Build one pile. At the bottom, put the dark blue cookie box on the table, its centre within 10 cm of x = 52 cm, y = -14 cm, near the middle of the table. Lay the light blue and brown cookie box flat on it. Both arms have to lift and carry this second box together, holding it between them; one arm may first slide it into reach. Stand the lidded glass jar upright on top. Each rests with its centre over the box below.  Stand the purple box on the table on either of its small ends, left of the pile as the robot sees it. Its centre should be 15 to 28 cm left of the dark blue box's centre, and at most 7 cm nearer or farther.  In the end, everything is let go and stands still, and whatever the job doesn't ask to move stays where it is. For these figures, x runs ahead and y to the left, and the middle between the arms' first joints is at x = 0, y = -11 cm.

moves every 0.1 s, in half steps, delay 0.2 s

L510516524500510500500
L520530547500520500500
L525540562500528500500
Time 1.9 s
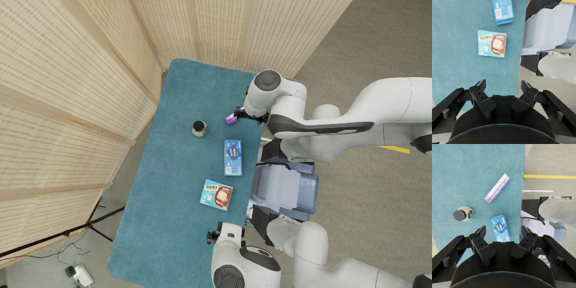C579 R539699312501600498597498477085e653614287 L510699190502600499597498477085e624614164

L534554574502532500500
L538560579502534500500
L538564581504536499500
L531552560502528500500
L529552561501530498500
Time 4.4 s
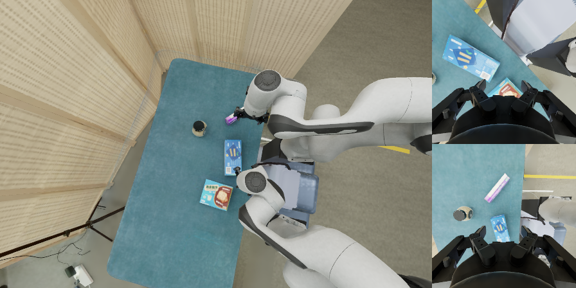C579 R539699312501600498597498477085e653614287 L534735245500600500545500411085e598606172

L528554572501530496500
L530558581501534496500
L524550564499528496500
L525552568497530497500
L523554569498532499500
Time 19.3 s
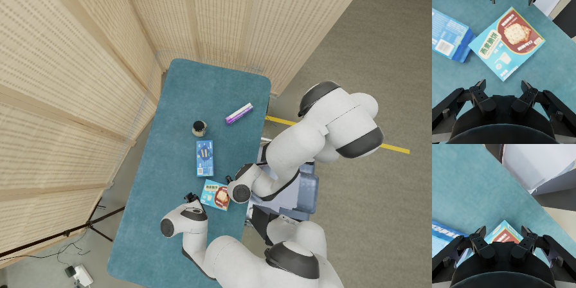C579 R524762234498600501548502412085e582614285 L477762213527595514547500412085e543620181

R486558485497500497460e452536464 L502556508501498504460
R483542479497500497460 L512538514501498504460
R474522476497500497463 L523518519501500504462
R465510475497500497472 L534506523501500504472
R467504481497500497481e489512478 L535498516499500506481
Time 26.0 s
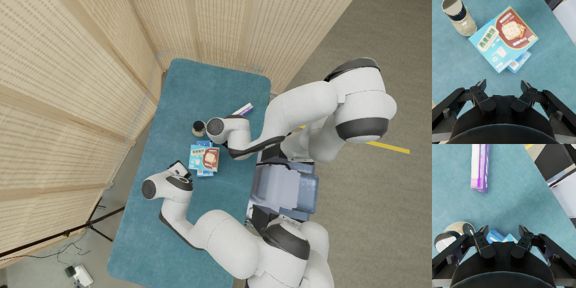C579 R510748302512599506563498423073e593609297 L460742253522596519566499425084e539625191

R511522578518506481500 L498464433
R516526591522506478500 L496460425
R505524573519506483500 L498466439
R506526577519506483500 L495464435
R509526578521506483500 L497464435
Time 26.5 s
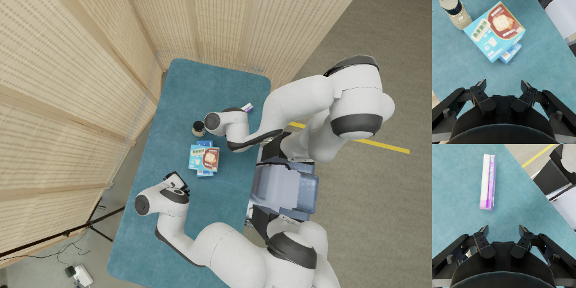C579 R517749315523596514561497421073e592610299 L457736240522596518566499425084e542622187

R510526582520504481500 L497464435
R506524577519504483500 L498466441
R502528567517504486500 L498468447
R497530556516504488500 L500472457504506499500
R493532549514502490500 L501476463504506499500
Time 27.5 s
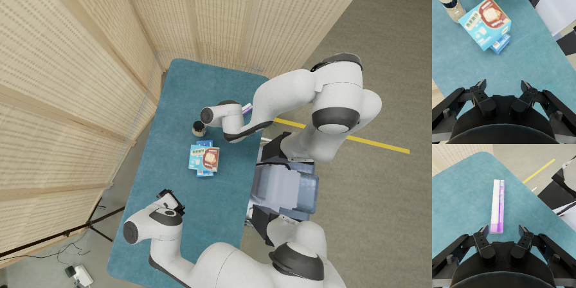C579 R524754332538589523558497418073e583614303 L454728222523596518566499425084e545619181

R490522535511502495500 L502482481
R487520530509500496500 L501486487
R486518526510500498500 L502488491
R485514522510500498500 L503490495
R484512520510500500500 L503490497
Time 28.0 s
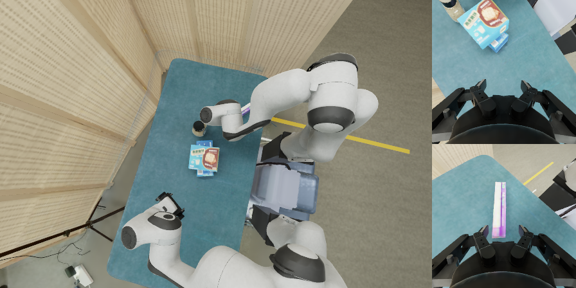C579 R525756335541588525557497418073e581615304 L454727219523596518566499425084e546618180

R484512518510500500500 L503490497
R484512518508500500500 L502490500
R485512516506500499500 L500492502
R490510511 L501496504
R493506506 L499498506
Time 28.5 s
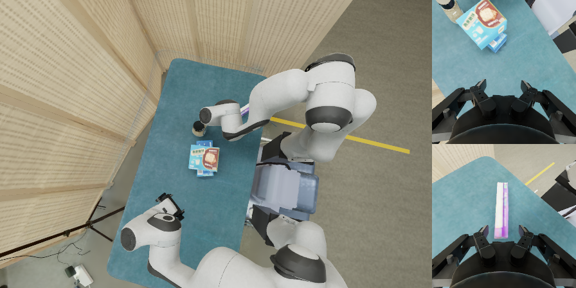C579 R524756337541587527557499418073e580615305 L454726218523596518564499424084e546618180

L500500508
R499498496 L499502506
R501494496 L499502504
R503494495
R503496497
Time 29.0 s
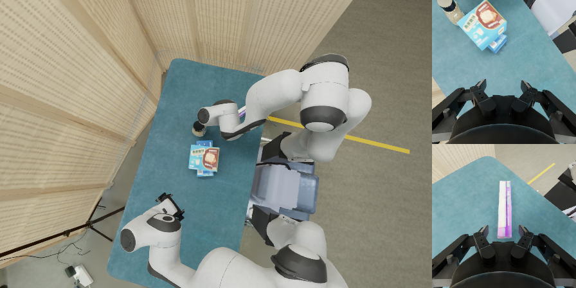C579 R523758338542587528557499418073e578617306 L454725219523595519564500423084e547618180

R504496499
R504496499
R504496499
R504496499
R504496499
R514520505500502502500
R524544513500504502500
R531564519
R530580522
R521580520
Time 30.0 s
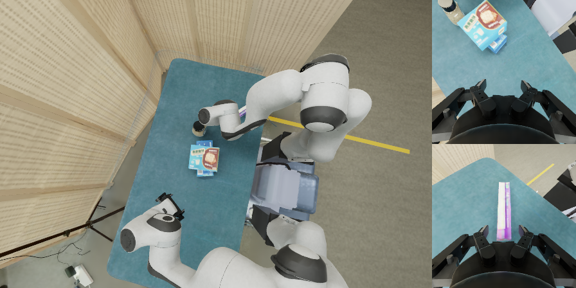C579 R525759339543586528556500417073e577617306 L454725219523595519564500423084e547618180

R514572515
R502552510497500503460
R495536505497500505460
R491526504497500505460
R488520503498500507460
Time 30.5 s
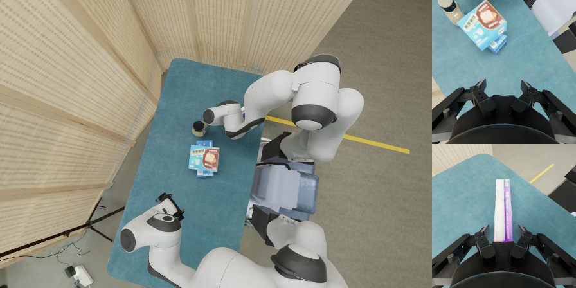C579 R530768342544585528555499417065e574620308 L454725219523595519564500423084e547618180

R488520503498500507460
R488520503497500505460
R490520502497500505464
R490520502497500505464
R490520502499500504464
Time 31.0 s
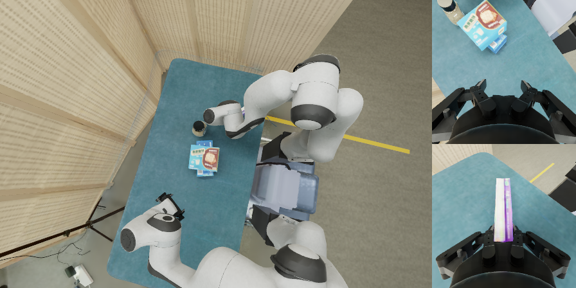C579 R530768342543586528555500416036e573620308 L454725219523595519564500423084e547618180

R492520502
R492520502
R492520502
R492520502
R492502502
R492484502
R493452498
R495420495
R498422492
R506434490
R515452486
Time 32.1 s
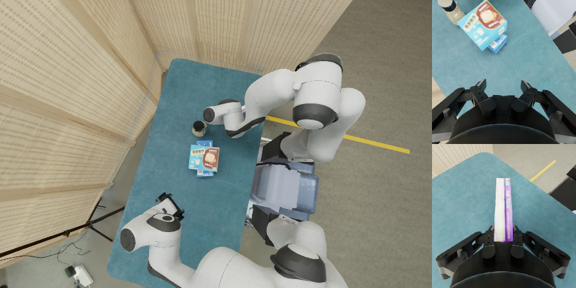C579 R528765343541587528555502416036e575619308 L454725219523595519564500423084e546618180

R521470485494500493490
R523478484494500493490
R521480487494500493490
R516480488497500495490
R510482491
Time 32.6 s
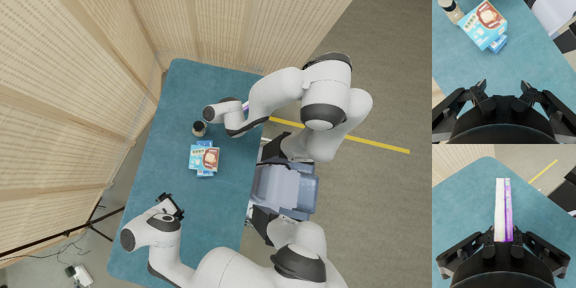C579 R527761342540587529555502417036e579616307 L454725219523595519564500423084e546618180

R505488495
R501494498
hold
R499504502
R499506502
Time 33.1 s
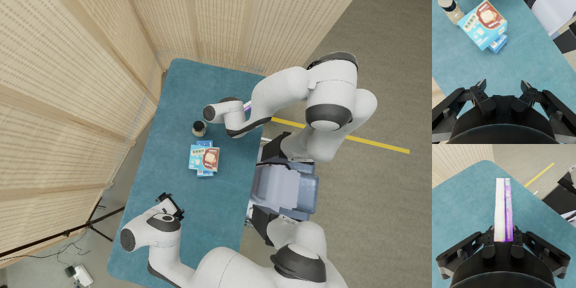C579 R529758341542587528555500417036e581615306 L454725219523595519564500423084e546618180

R499504502
R499504502
R497504503
R496504501
R496504501
R496504501
R483480471489494505490
R469456442478486510490
R456430410465480517490
R447408393460476522490
R448396387459472524490
R456394387459472524490
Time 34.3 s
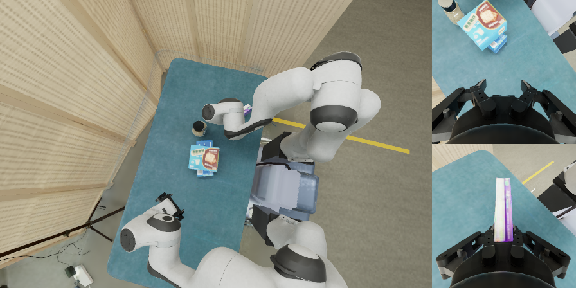C579 R523753330536592517561490421036e586613303 L454725219523595519564500423084e546618180

R462398386458472522490
R466402385458472521490
R466406383458472521490
R464406383458470521490
R457404383458470521490
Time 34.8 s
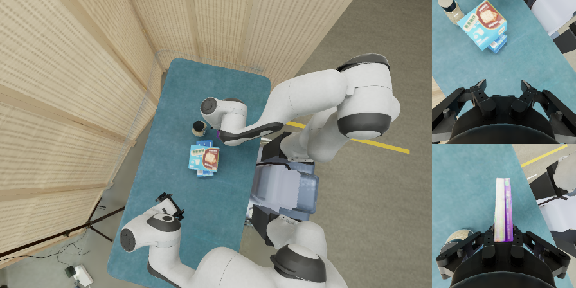C579 R514737311523597497574481435036e597608298 L454725219523595519564500423084e546618180

R453402382458472521490
R451402382456472521490
R451404382456472521490
R456416393460474520490
R458428403465476517490
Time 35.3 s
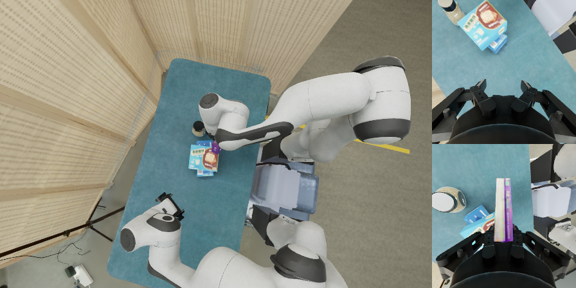C579 R506721289513595472586476456036e604607295 L454725219523595519564500423084e546618180

R463442416468480514490
R463456416468480514490
R461468415466480514490
R463480423470480511490
R460488419470480511490
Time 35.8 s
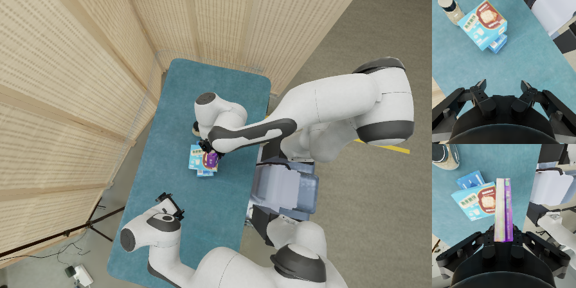C579 R499709271507588452594478474036e604606294 L454725219523595519564500423084e546618180

R455490414468480512490
R456490422470482511490
R456498418470480511490
R455504416468480512490
R456508422470482511490
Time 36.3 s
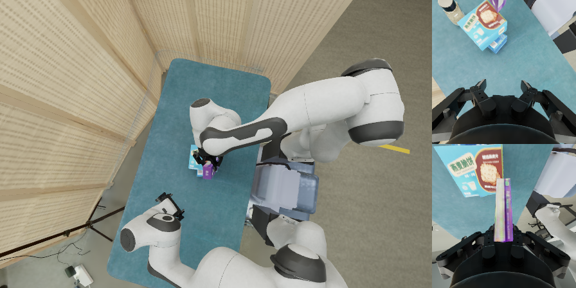C579 R494706256507578437598482489036e598608294 L454725219523595519564500423084e546618180

R456522422470482511490
R456534422470482511490
R457540424470482511490
R461558431474484510490
R463572441477486508490
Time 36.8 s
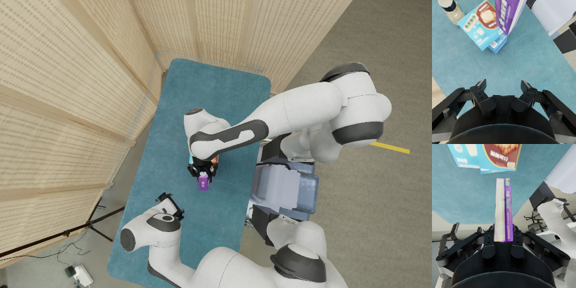C579 R488709243508565425599490502036e588611294 L454725219523595519564500423084e546618180

R465582447479488507490
R470568460485490506490
R467572459487492507490
R465574457485492508490
R464576455485494508490
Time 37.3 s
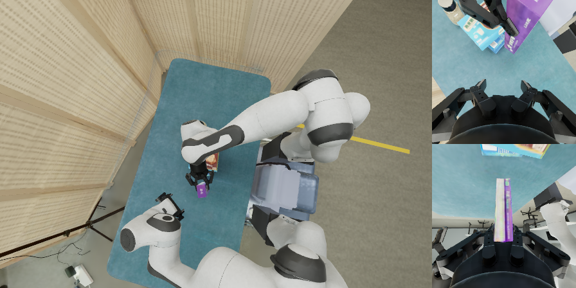C579 R484723233513555417599495513036e573619295 L454725219523595519564500423084e546618180

R469574466491496506490
R474572477495498505490
R476560487
R479550491
R482540492
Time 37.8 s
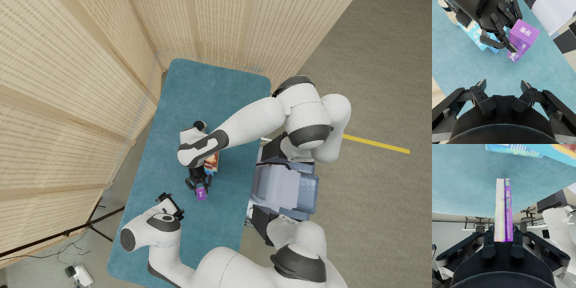C579 R483734228515549414599499517036e564626295 L454725219523595519564500423084e546618180

R484534492
R484528492
R484526492
R486524491
R486520493
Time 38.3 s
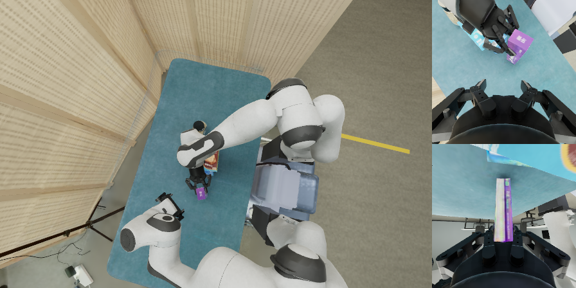C579 R482739228515549414599499517036e561629296 L454725219523595519564500423084e546618180

R486518493502504501540
R486514493502504501540
R486512493502504501540
R488512493504502501540
R490514494504502501532
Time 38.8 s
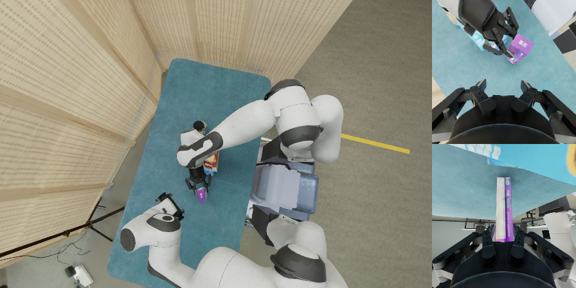C579 R481740228515548414599499517049e560630296 L454725219523595519564500423084e546618180

R490514494504502501523
R495512495502502500515
R497508497502502500506
hold
hold
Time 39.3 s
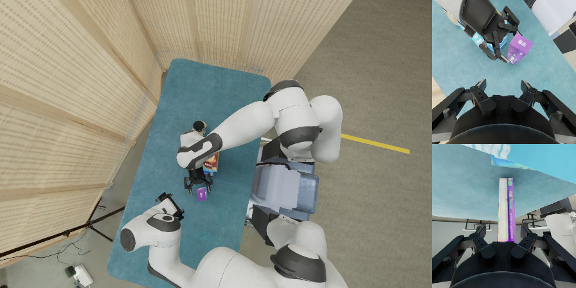C579 R480742227514550414599500516085e559630295 L454725219523595519564500423084e546618180

R499496502
R500496502
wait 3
R499472529
R495446557
R493418590
R499394613
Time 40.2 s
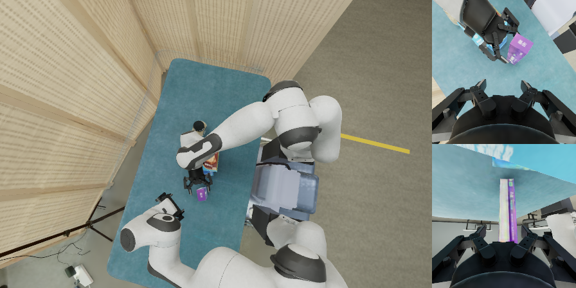C579 R479742228513550414599500515085e560630296 L454725219523595519564500423084e546618180

R508412593500494498500
R517442560501494498500
R525472525501492498500
R528494504501490496500
R531500499501490496500
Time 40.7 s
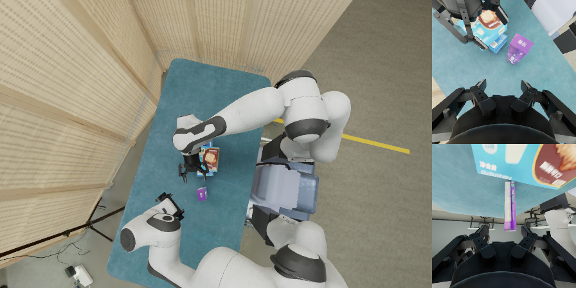C579 R475728242509549414599502511085e565625300 L454725219523595519564500423084e546618180

R529500501501490496500
R521500503501494496500
R514498505
R507498504
R503496505
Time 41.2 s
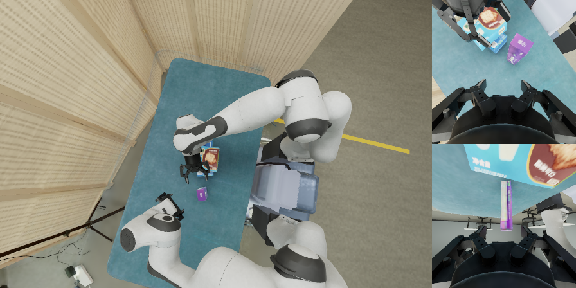C579 R478728242513549414599500515085e565625300 L454725219523595519564500423084e546618180

R501496506
R501496504
R500496502
hold
hold
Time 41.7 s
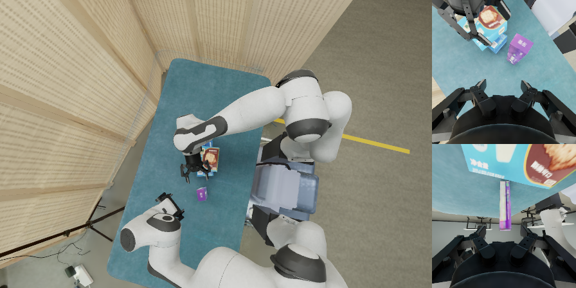C579 R478728243514550414599500516085e565625300 L454725219523595519564500423084e546618180

hold
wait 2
R498506527508490508500
R499510554516480515500
R495512580524472521500
R490510593525466527500
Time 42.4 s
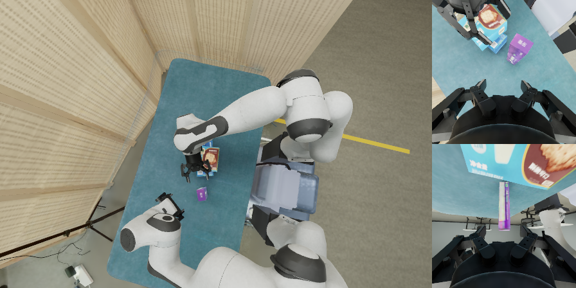C579 R479729244515552416598500518085e566624300 L454725219523595519564500423084e546618180

R486504571517472521500
R486506571518470522500
R487510575520468524500
R487510559515474519500
R487508565517472521500
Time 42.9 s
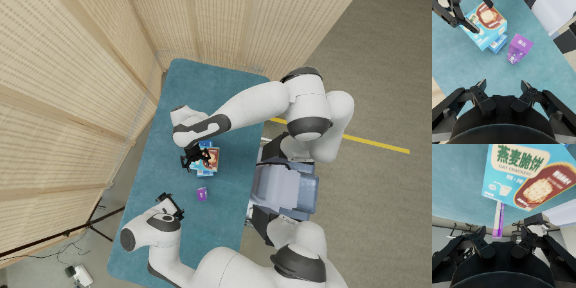C579 R479731259521566428594507534085e567624301 L454725219523595519564500423084e546618180

R487510573520468524500
R487508559515472519500
R485508567518470522500
R483512576520468524500
R484510561517474521500
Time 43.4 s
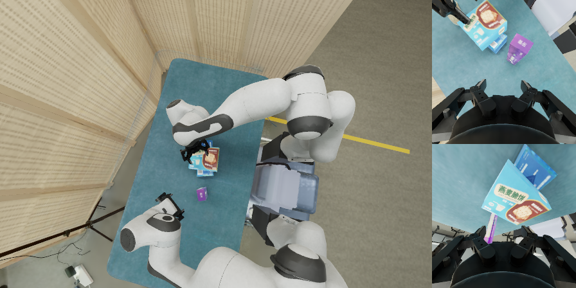C579 R479733272525577441586511551085e568623302 L454725219523595519564500423084e546618180

R482512568518472524500
R477514575521468528500
R480514560518474524500
R481514566520472524500
R483516574523468527500
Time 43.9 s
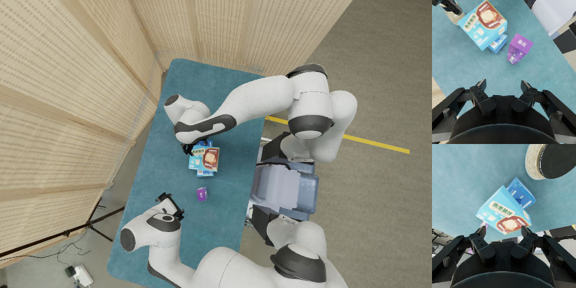C579 R479734286525586456574512566085e569622302 L454725219523595519564500423084e546618180

R486516561518474522500
R487516567518472524500
R487518575521468526500
R488514561518472522500
R490514568520470524500
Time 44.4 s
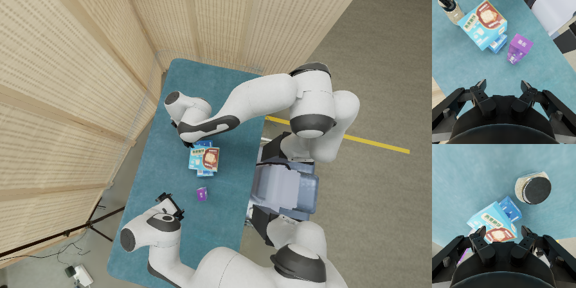C579 R478736298521593471561511578085e570621303 L454725219523595519564500423084e546618180

R489514575523466527500
R490512560518472524500
R492514562518472522500
R494514559518472522500
R492514560518472522500
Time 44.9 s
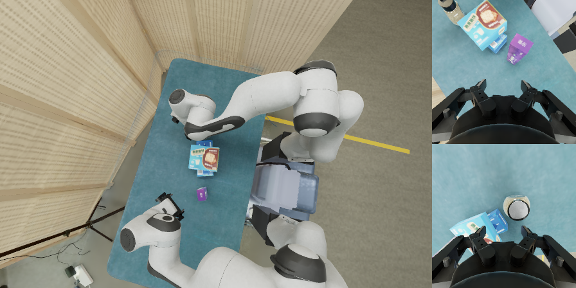C579 R477738312514598486546506588085e573620303 L454725219523595519564500423084e546618180

R493512541512480518500
R494518526510484514500
R491524514507488511500
R490528511505488511500
R488530509504490509500
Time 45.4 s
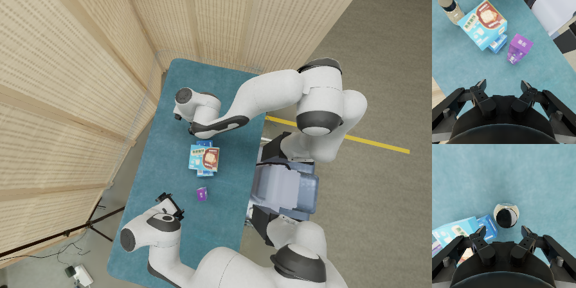C579 R477741321507600496536501593085e575619304 L454725219523595519564500423084e546618180

R486530510504490509500
R484530512504492507500
R484530510504492507500
R482532511504492507500
R482530511502492508500
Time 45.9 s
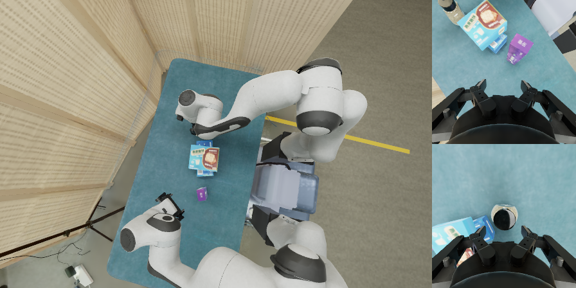C579 R478743322505600498533500594085e574619304 L454725219523595519564500423084e546618180

R481526507502494508500
R481522507501494506500
R481518505501494506500
R481516505501494506500
R480514503501494506500
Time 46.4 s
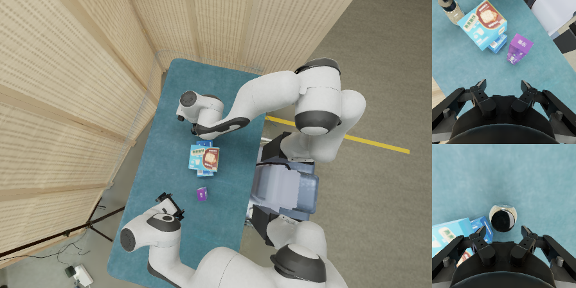C579 R478746323504600499533499595085e574619304 L454725219523595519564500423084e546618180

R480514503501494506500
R482514502501496504500
R488512501
R490506500
R492500500
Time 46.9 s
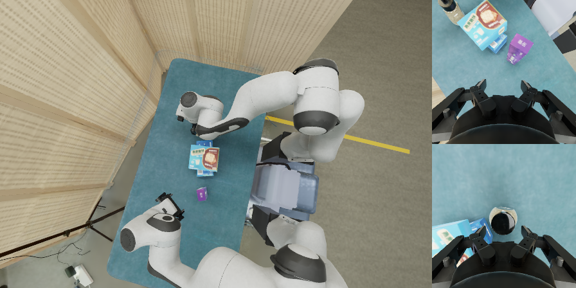C579 R477747323502600500531499595085e573620304 L454725219523595519564500423084e546618180

R494496499
R496494499
R498496499
hold
hold
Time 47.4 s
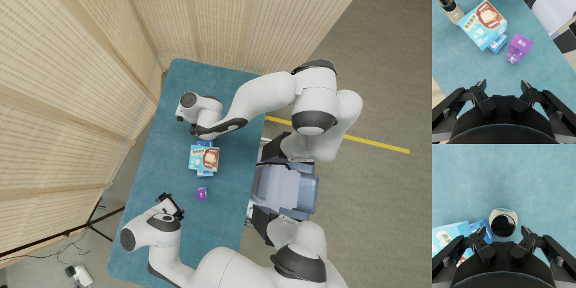C579 R475748323501600500530499595085e572620304 L454725219523595519564500423084e546618180

R504500499
R504500499
R504500499
R504500499
hold
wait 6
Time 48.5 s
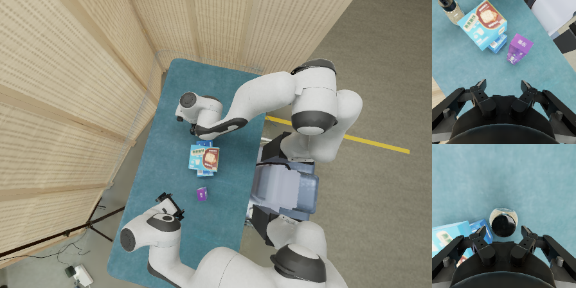C579 R476748323502600500530500595085e572621304 L454725219523595519564500423084e546618180

R496528501
R492556502
R493556504
R489552505
R484538504
R483522504501500506460
R482512502502500508460
R484506504502500508460
